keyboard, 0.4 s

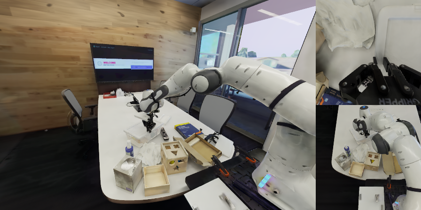R -63 529 837, 2 100 -2, -79 3 62, 23. Camera 656, 1 34 94, 100 -2 0

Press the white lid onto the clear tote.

> x12
